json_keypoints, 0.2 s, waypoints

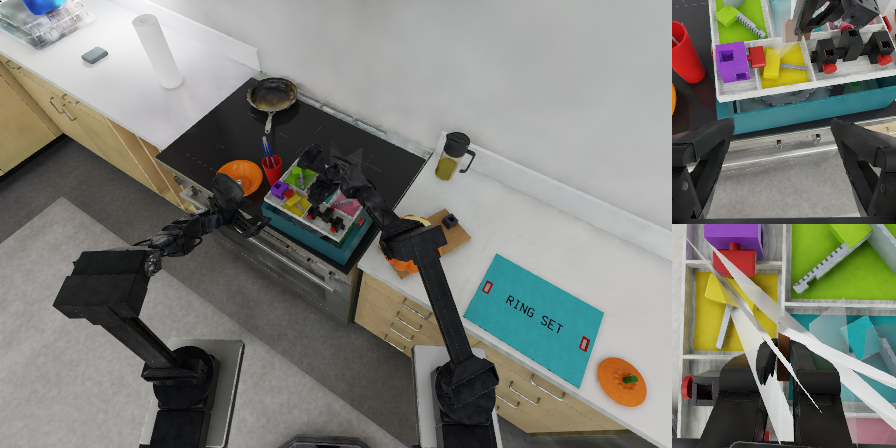R 560 68 158, 29 48 -83, 87 -48 2, 9. L 427 208 250, 61 -51 -60, -64 -77 0, 78. Camera -99 -23 1082, 51 2 -86, 5 -100 1
{"right": {"points": [525.7, 11.0, 257.8, 547.2, 75.3, 157.7, 572.6, 61.2, 158.3]}, "left": {"points": [353.2, 269.4, 322.2, 395.6, 170.0, 250.5, 458.2, 245.4, 250.0]}}

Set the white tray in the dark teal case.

{"right": {"points": [523.2, 9.5, 238.3, 545.2, 70.0, 136.5, 562.7, 60.3, 136.5]}, "left": {"points": [353.4, 269.0, 322.4, 395.7, 169.9, 250.5, 458.3, 245.3, 250.1]}}
